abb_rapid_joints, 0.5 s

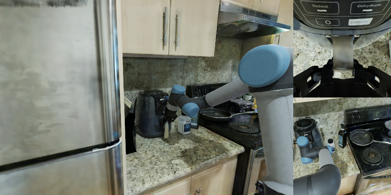R joints -175 -74 106 -147 -91 1, 631 189 125, 41 2 -91, 6 -100 0, 29. Camera -156 649 516, 90 -37 -22, -38 -93 0
MoveAbsJ [-174.8,-73.5,105.7,-146.8,-90.8,1.4], vmax, fine, tool0;
g_MoveTo 29.1;

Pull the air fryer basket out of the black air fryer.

MoveAbsJ [-174.7,-80.0,114.0,-148.9,-90.7,1.5], vmax, fine, tool0;
g_MoveTo 0.0;
